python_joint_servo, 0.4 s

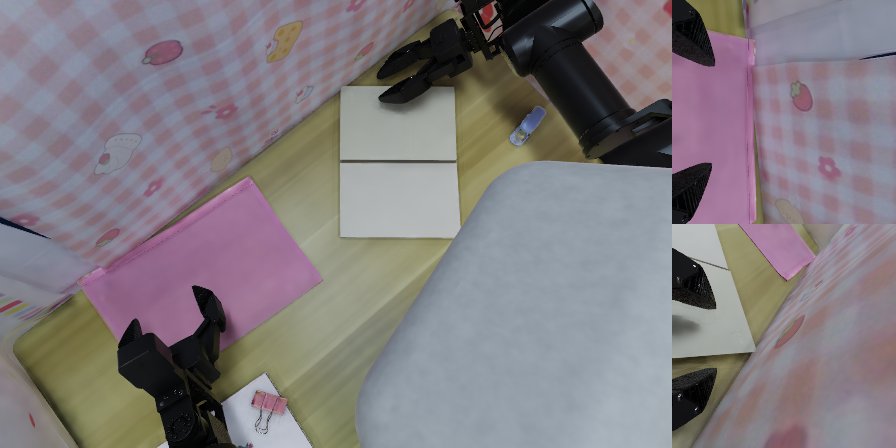R joints -15 -26 -8 -65 1 23 80, 460 -295 34, 34 78 -52, 70 -58 -42, 60. L joints 33 11 3 -139 9 46 -3, 381 220 101, 81 -14 -57, -17 -99 0, 92. Camera 167 58 886, 17 -14 -97, -64 -77 0
right.servo_j([-0.257, -0.448, -0.142, -1.132, 0.021, 0.406, 1.399])
right.gripper.move(0.060)
left.servo_j([0.582, 0.186, 0.049, -2.430, 0.160, 0.799, -0.048])
left.gripper.move(0.092)

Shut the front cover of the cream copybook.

right.servo_j([-0.213, -0.430, -0.149, -1.168, 0.021, 0.403, 1.382])
